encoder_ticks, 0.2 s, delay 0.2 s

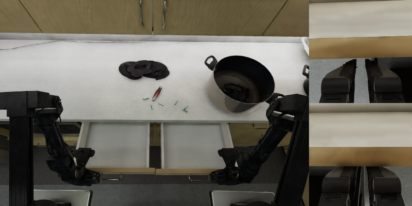R joints -17 63 58 -7 -31 -13, 123 -331 -74, -1 3 -100, 0 -100 -3, 11. L joints 2 64 59 -1 -31 6, 111 301 -75, -6 0 -100, -2 -100 0, 11. Camera 97 -4 766, 46 -1 -89, 1 -100 1
1858,2761,2704,1970,1694,1903,11,2071,2774,2717,2042,1690,2114,11

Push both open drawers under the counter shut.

1857,2760,2708,1967,1704,1904,11,2071,2774,2717,2042,1690,2114,10
